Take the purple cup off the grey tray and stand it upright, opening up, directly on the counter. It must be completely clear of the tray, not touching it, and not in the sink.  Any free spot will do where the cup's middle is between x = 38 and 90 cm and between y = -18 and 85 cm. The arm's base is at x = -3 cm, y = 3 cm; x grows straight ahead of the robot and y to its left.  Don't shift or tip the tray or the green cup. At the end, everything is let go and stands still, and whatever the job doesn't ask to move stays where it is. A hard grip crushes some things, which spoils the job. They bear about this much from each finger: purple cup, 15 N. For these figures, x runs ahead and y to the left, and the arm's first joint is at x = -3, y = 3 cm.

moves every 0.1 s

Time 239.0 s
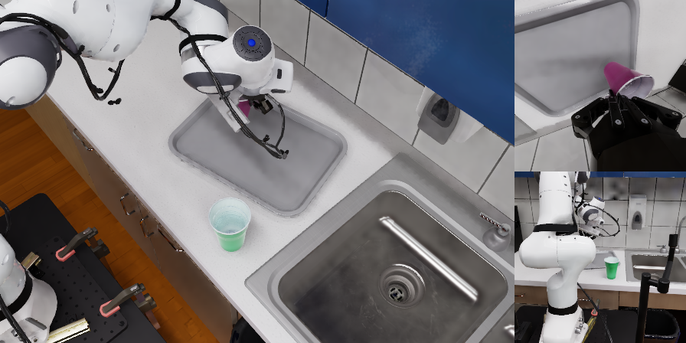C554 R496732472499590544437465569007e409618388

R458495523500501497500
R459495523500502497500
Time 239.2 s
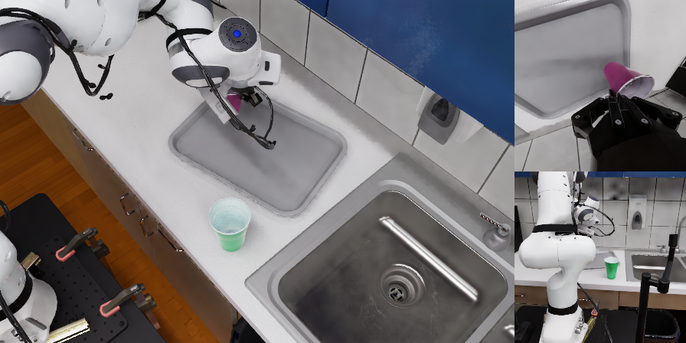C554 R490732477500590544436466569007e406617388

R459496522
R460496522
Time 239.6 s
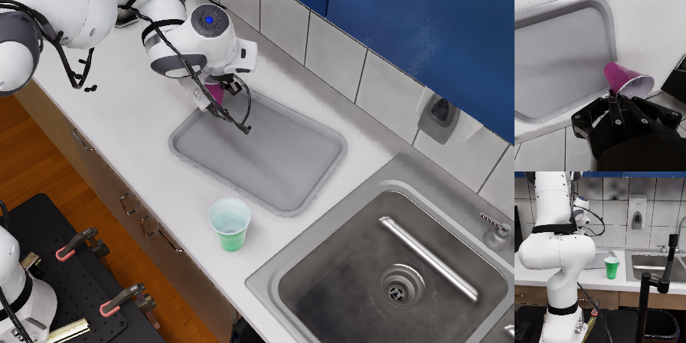C554 R478732486501590543436468570007e402616390

R461498522
R461500523500501498500
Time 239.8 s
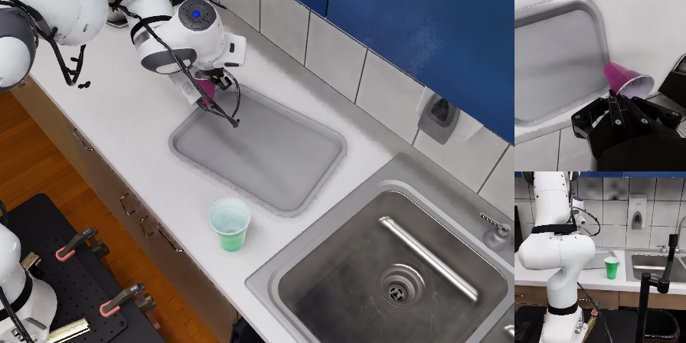C554 R474732489501590543436468570007e400616391

R461501523
R463501522499501498500
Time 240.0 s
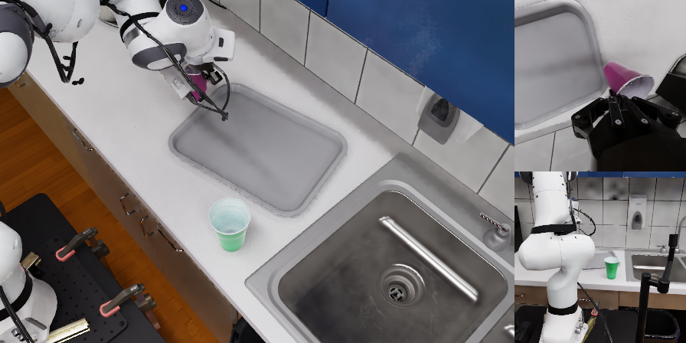C554 R467732494502590543436469570007e398616392

R463505522
R466507522500502498500
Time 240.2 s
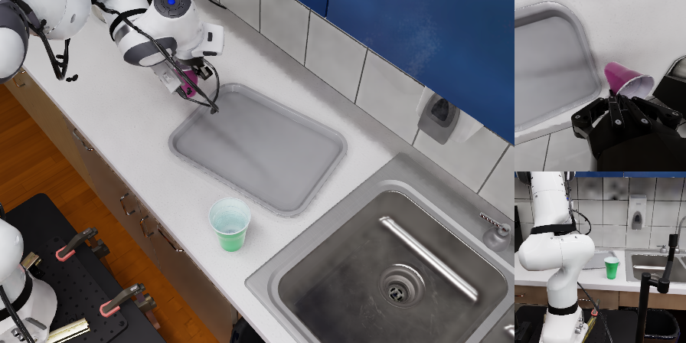C554 R461732498502591542435469570007e396616393

R475509517
R481513514500502498500
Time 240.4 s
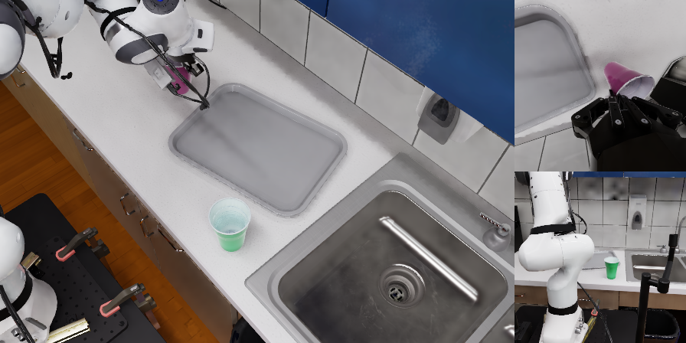C554 R456733501503591542435470570007e394617394

R486516511
R489516509
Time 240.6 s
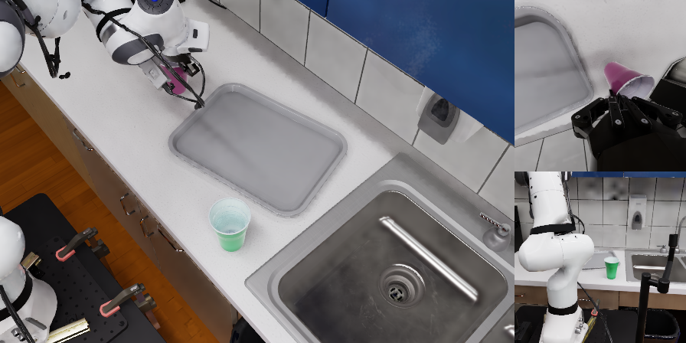C554 R453735503503591542436470570007e393617396

R492516508500501498500
R496515506
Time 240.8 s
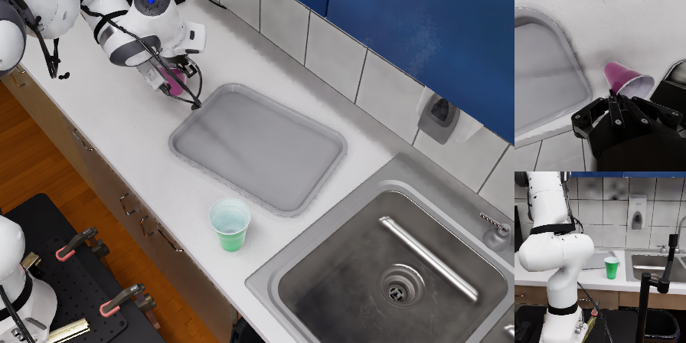C554 R452737504504591541435471570007e393618397

R498514505
R500513504
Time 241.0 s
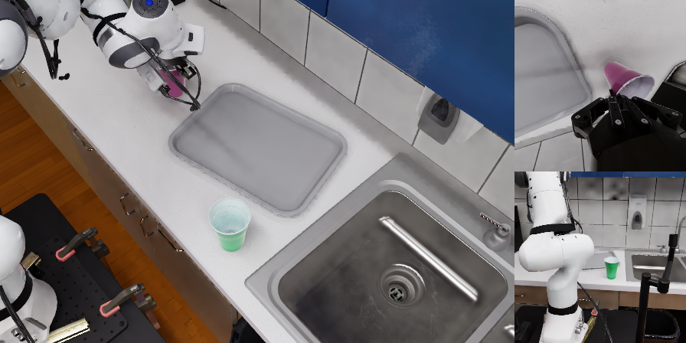C554 R451739504504591541435471570007e393619398

R501512504
R502511504
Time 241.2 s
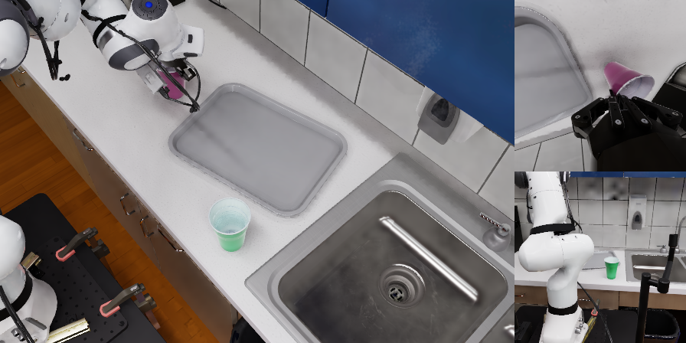C554 R451741504505591541435472571007e393620399

R502510504
R502509504
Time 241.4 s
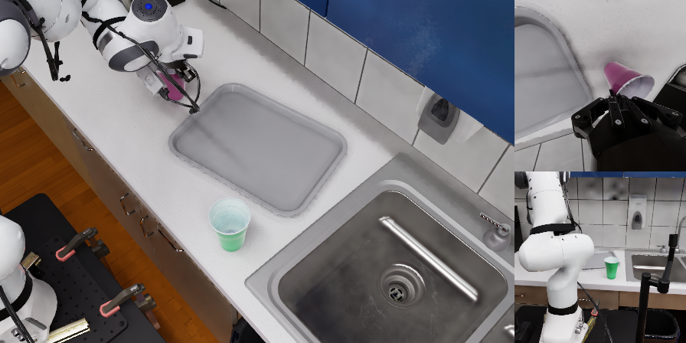C554 R451742504505591540435472571007e393620399

R502506504
R503504504
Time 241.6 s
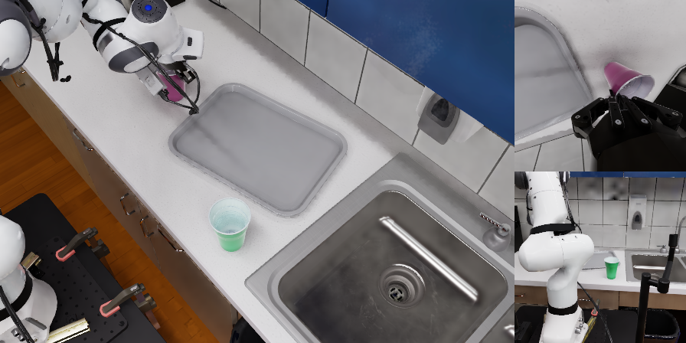C554 R451743504505591540435473571007e393620399

R503503504
R503502504
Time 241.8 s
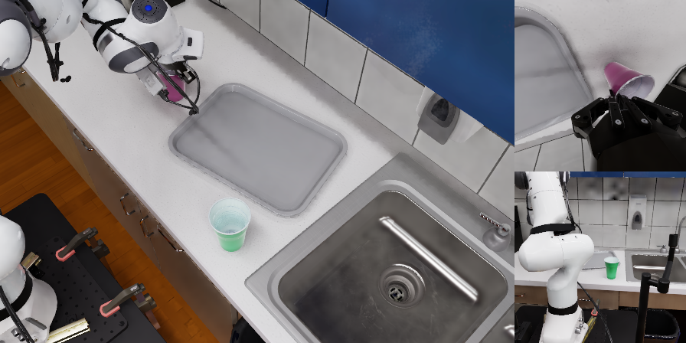C554 R451743504505591540435472571007e393620399

R503502504
R502502504
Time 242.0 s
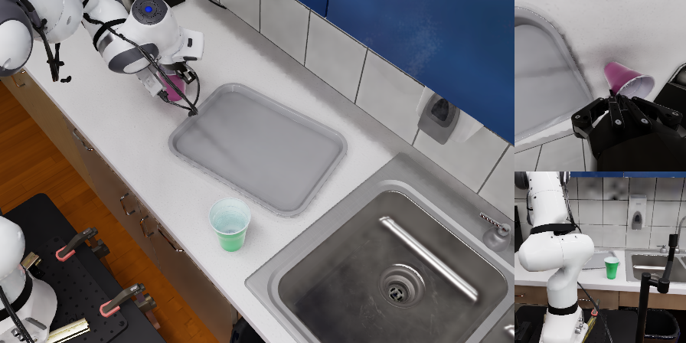C554 R451743504505591541436472571007e394620399

R502502503
R502501503
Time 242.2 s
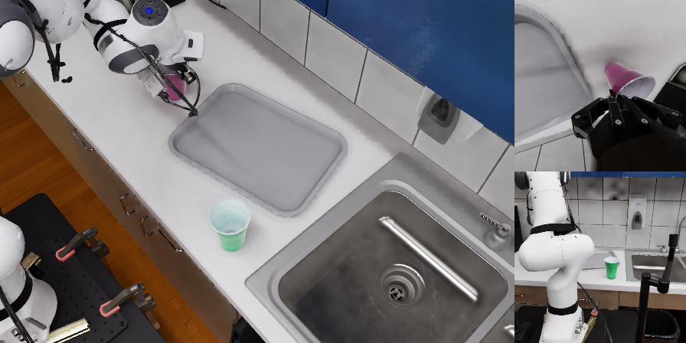C554 R451743504505591542436471571007e394621400

hold
hold
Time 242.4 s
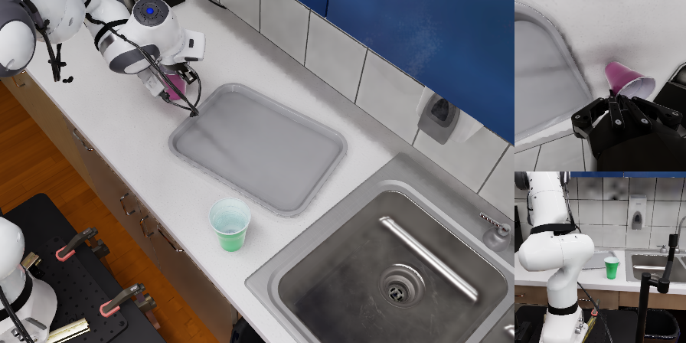C554 R452743505505591542436471571007e394621400

hold
hold
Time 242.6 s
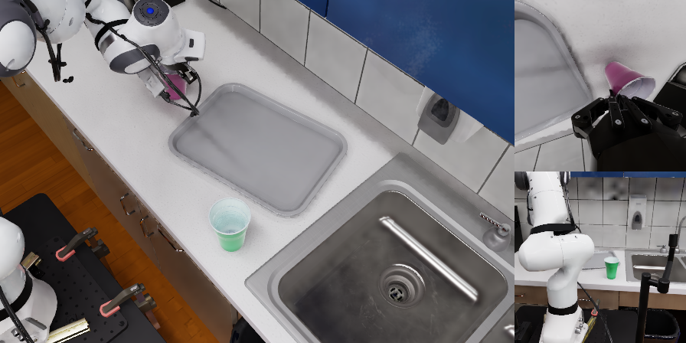C554 R452743505505591542436471571007e394621400

hold
R499500499500500500537
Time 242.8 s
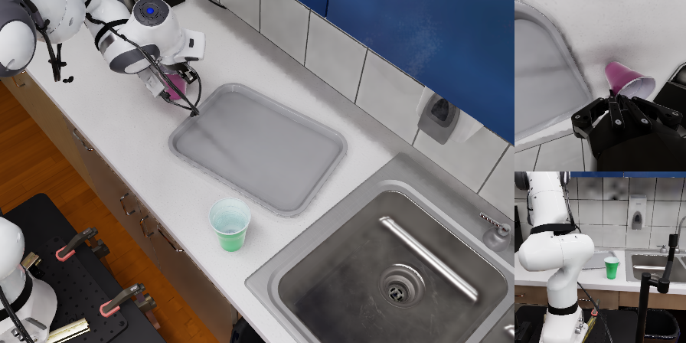C554 R452743505505591542436471571009e394621400

R499500499500500500537
R499500499499500500534
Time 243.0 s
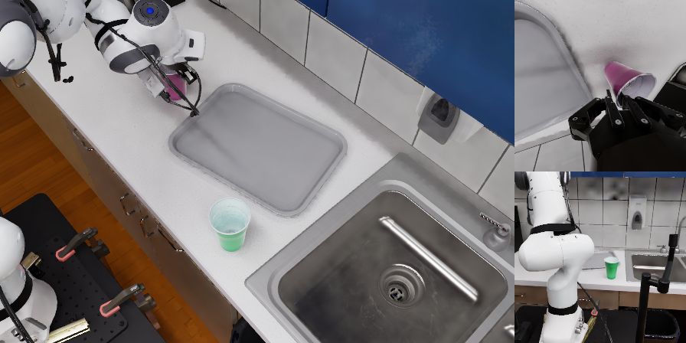C554 R452743505505591542436471571019e394621400

R499500499499500500525
R499500499499500500516
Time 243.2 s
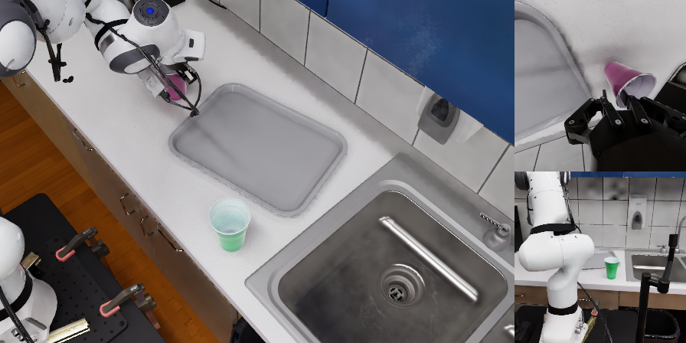C554 R452743505505591542436471571041e394621400

R499500499499500500508
hold
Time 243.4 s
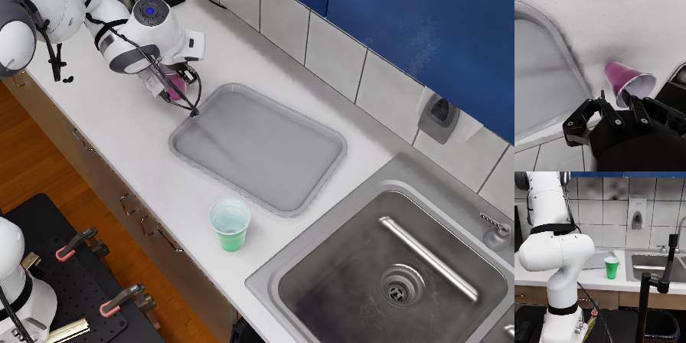C554 R452743505505591542436471571045e394621400

hold
hold
hold
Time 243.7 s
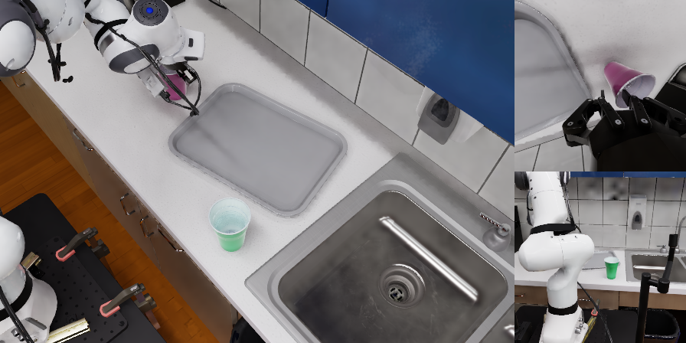C554 R452743505505591542435471571045e394621400

hold
hold
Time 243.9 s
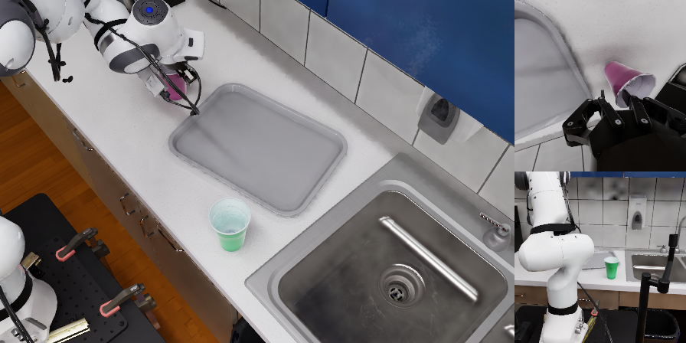C554 R452743505506591542435472571045e394621400

hold
R499493495
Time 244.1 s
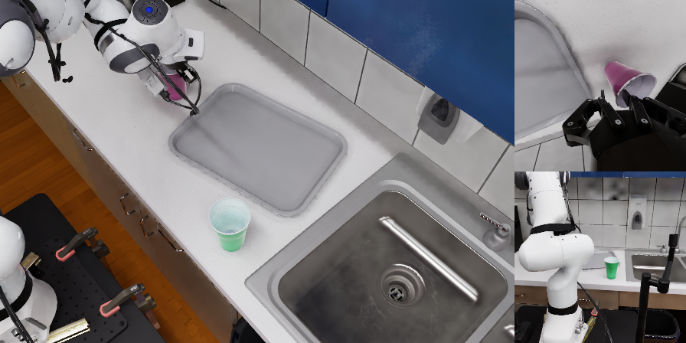C554 R452743505506591541435472571045e394621400

R498486492
R495473485
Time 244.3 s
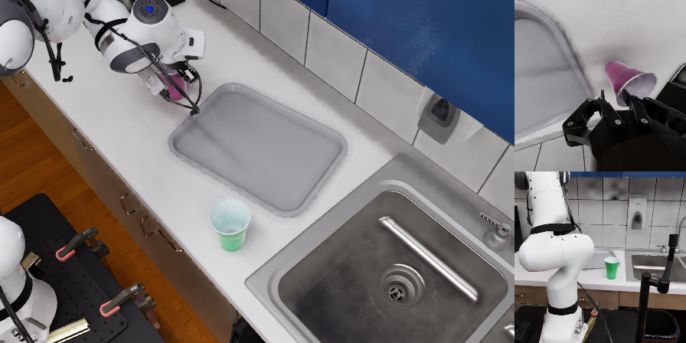C554 R453742505506591541435472571045e394621400

R491461479
R484452469501500501540
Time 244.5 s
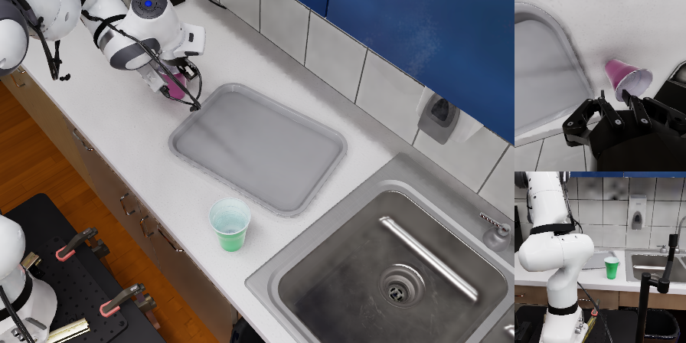C554 R453738503507591541435473571046e393618397

R478448461501500502540
R473457459500499502539
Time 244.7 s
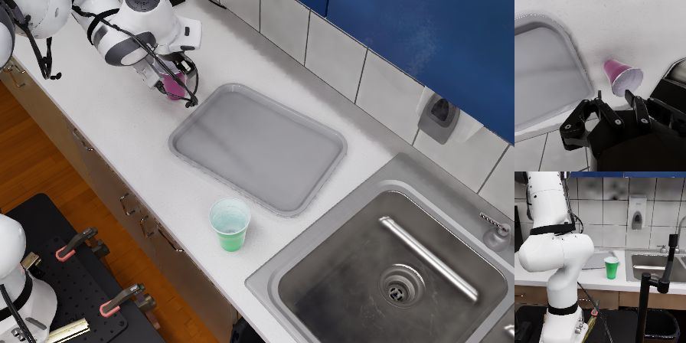C554 R451731500507591541436473571061e391614391

R471466460500499502530
R477480469500499502522
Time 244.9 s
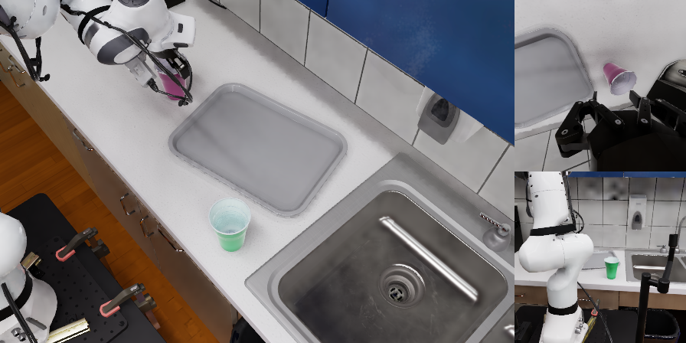C554 R448726496507591541435472571079e389610386

R483490478500500502513
R489496485
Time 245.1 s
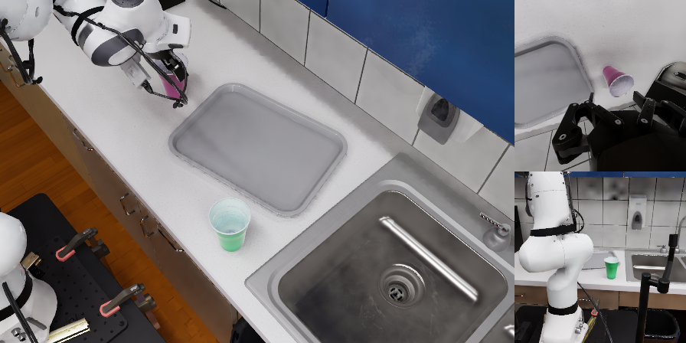C554 R447724493506591542436472571087e388609383

R493498490
R495498493
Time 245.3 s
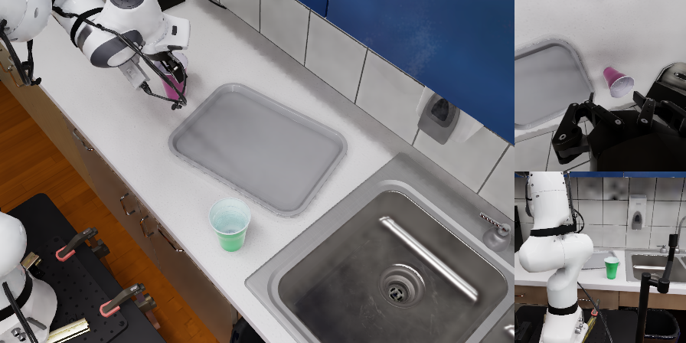C554 R446725492506591541436472571087e388609382

R495496494
R496496495
